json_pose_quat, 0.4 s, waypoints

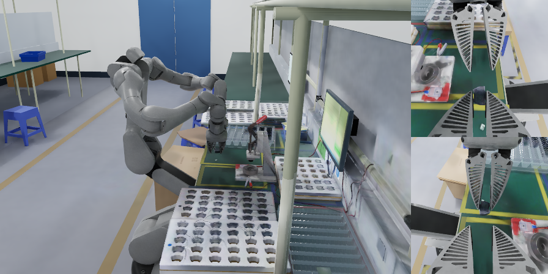R 409 -50 116, -6 53 -85, 100 9 -1, 43. L 412 25 107, 0 -53 -85, -100 -1 1, 26. Camera 539 -1765 818, -10 93 -34, 99 11 0
{"right": {"position": [0.409, -0.050, 0.116], "rotation": [0.208, -0.649, -0.709, -0.181], "gripper": 0.043}, "left": {"position": [0.412, 0.025, 0.107], "rotation": [0.197, 0.683, -0.677, 0.193], "gripper": 0.026}}

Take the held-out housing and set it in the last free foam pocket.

{"right": {"position": [0.412, -0.040, 0.116], "rotation": [0.204, -0.649, -0.710, -0.183], "gripper": 0.044}, "left": {"position": [0.413, 0.014, 0.107], "rotation": [0.195, 0.683, -0.677, 0.195], "gripper": 0.022}}
